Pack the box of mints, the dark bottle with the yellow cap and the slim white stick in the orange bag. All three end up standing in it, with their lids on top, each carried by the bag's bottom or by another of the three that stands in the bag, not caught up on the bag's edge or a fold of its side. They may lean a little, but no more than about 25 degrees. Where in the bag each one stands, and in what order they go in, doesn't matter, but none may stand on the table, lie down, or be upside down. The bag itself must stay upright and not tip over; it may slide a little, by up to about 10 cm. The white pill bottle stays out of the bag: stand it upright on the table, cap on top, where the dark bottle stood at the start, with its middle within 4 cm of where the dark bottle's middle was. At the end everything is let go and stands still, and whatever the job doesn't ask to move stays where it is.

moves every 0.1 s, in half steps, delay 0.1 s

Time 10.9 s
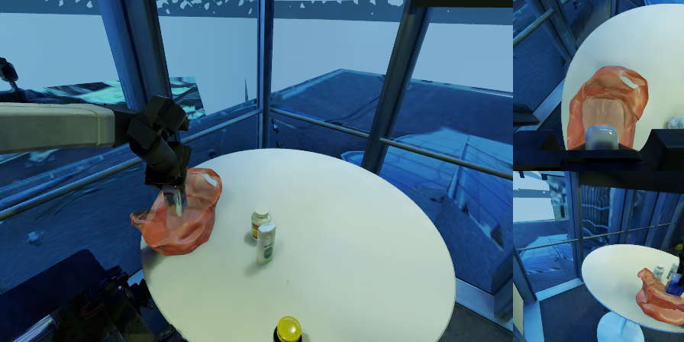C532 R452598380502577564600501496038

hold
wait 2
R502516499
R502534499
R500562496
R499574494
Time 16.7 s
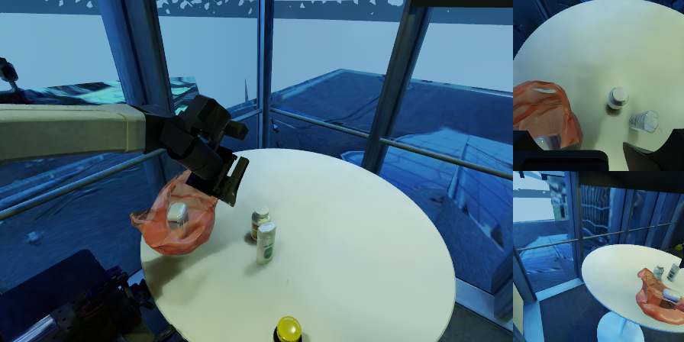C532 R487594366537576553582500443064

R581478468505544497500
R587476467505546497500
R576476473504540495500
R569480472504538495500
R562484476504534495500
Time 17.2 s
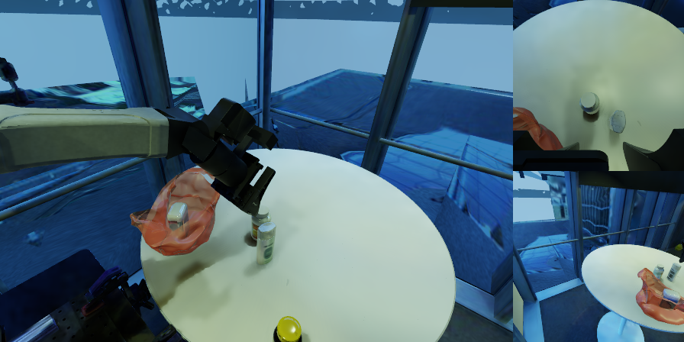C532 R500594360548576543567500425064

R548482484504528495500
R533494485502520499500
R518500488500514500500
R513506491500512500500
R513502491500510500500
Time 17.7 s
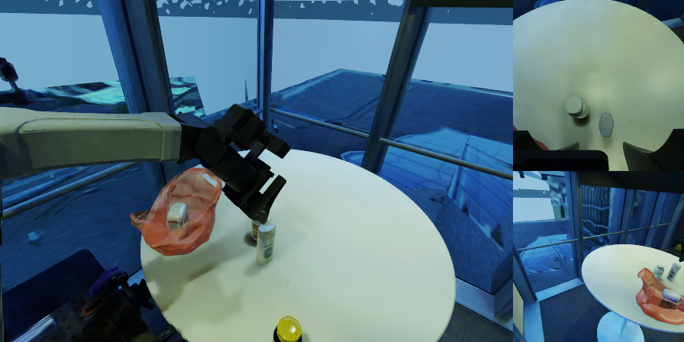C532 R504596358551577538560500420064

R513508491500510500500
R514512492500508500500
R513516495500508500500
R512520493500508500500
R511522494500508500500
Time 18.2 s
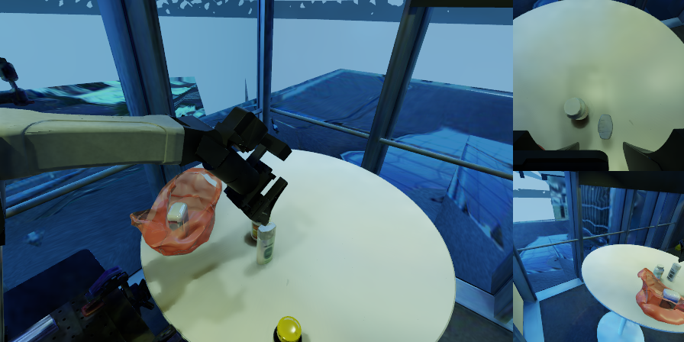C532 R505597358552576538559500419064

R510520493498508501500
R509514491498508501500
R510508493500508500500
R508504494500508500500
R507502492500508500500
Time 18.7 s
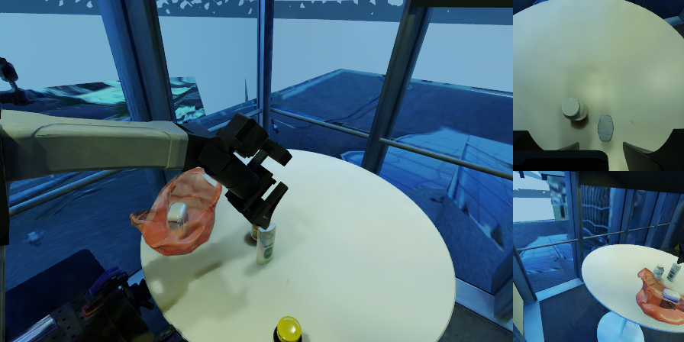C532 R505600359552577538559500419064

R507502492500508500500
R507502492500506500500
R508502494
R506502494
R504502498
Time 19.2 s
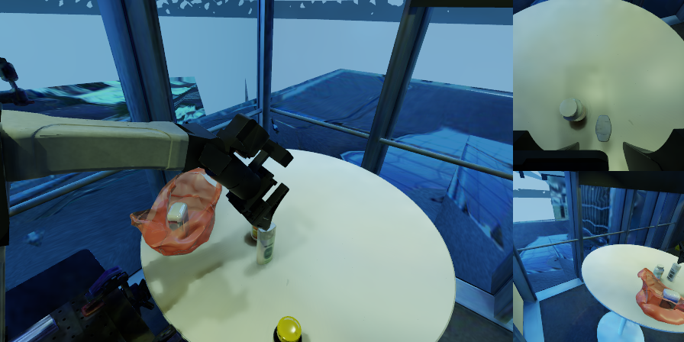C532 R506600358553577536557500418064

hold
hold
hold
R517514511502504499500
R533526519503508496500
R534528518501508497500
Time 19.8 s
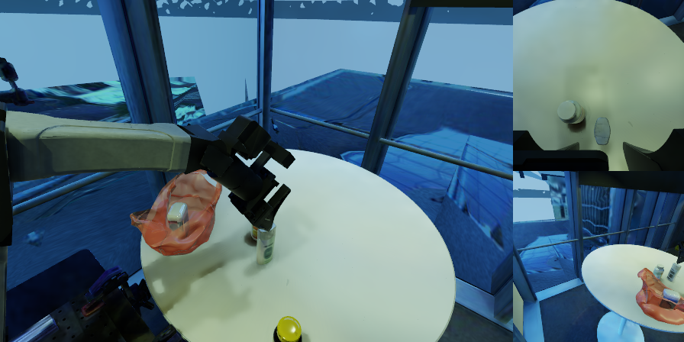C532 R508603359554576536555501417064

R524524512502506499500
R519508510503504496500
R514500509504504495500
R509506504
R505514502
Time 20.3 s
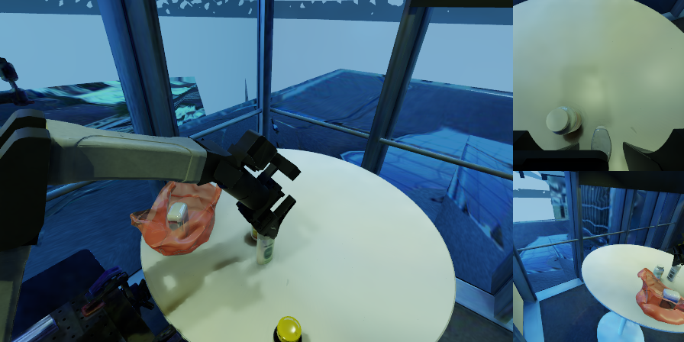C532 R511609360555576535552501415064

R500522500
R499524498497500504500
R499522498
R499518498
R499512498
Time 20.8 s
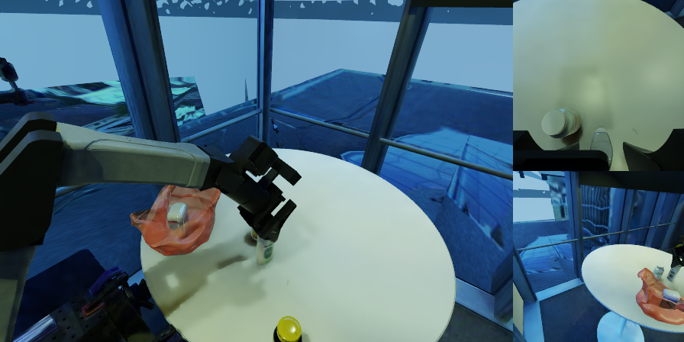C532 R511613361555576534552501415064

R499506498
hold
hold
hold
R500502500498502501460
R500502500498502501460
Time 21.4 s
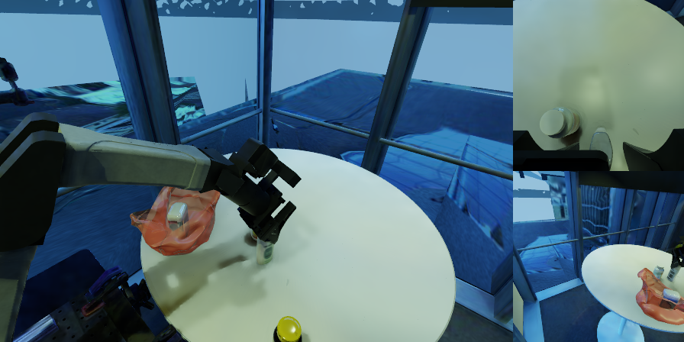C532 R511613360555577534552500415057

R500500500498500501460
R501496502500500500472
R501496502500500500475
R501496502500500500475
R501496502500500500475
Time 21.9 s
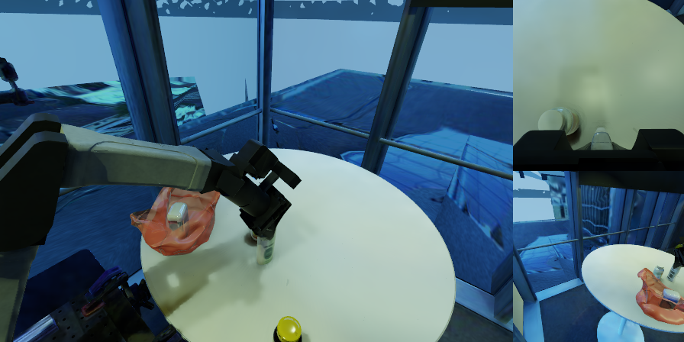C532 R511614360555577533551501414026

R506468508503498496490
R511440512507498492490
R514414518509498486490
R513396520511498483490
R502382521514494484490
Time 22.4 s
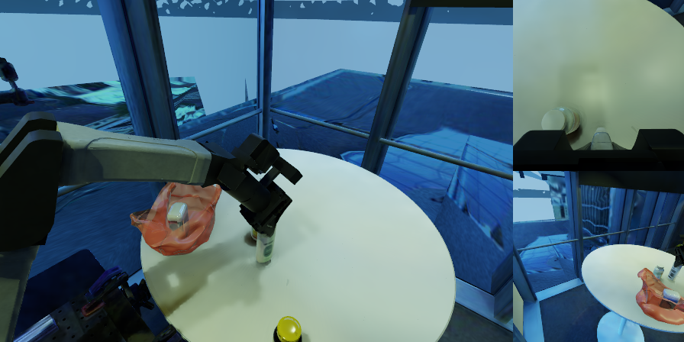C532 R512609360554577533551500414026

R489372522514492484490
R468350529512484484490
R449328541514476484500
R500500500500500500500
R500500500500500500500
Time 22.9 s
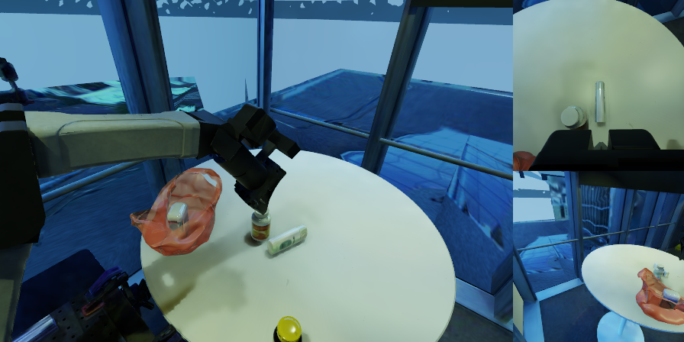C532 R508595363554577535555500416000

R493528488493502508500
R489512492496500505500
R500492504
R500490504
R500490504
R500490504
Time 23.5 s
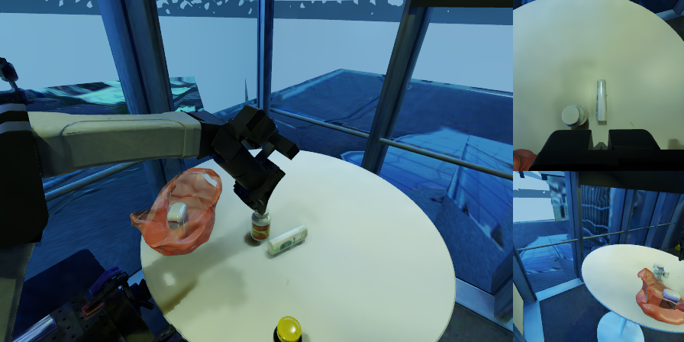C532 R508598362552579533554499416000

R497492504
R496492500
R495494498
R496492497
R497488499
